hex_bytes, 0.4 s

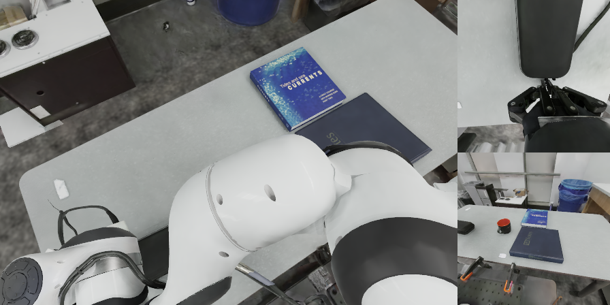R -269 741 -18, 1 100 1, 44 0 -90, 6. Camera 768, 0 92 39, 100 0 0

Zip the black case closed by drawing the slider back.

80589D7FF8008116A6FEB
